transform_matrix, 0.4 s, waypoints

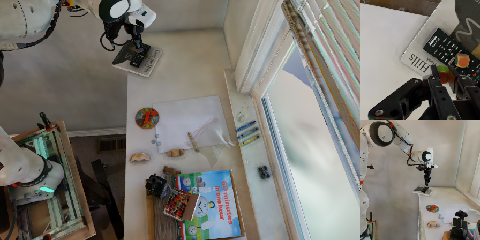R 558 245 101, 1 -1 -100, 18 98 -1, 19. Camera 405 -465 850, 20 41 -89, 90 -43 1
matrix: -0.984 0.179 0.010 0.558 0.179 0.984 -0.011 0.245 -0.011 -0.009 -1.000 0.101; gripper: 0.019

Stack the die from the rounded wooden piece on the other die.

matrix: -0.980 0.201 -0.001 0.575 0.201 0.980 -0.008 0.272 -0.001 -0.008 -1.000 0.094; gripper: 0.000
